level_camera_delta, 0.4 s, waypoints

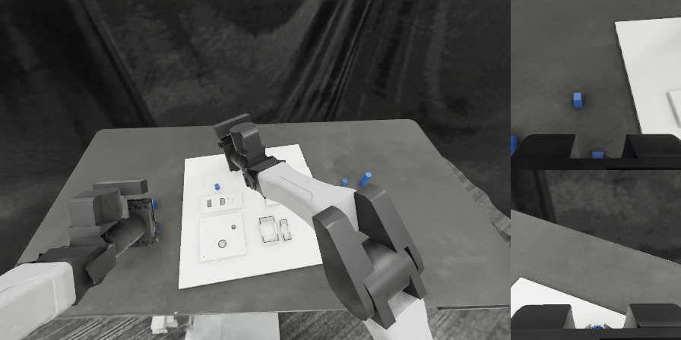R -82 511 443, -45 43 79, 87 -1 50, 12. L -266 518 214, -3 71 71, 100 -1 5, 9. Camera 544, -2 79 61, 100 2 0

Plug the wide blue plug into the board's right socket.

R500492500501501501539 L500494500500500500491
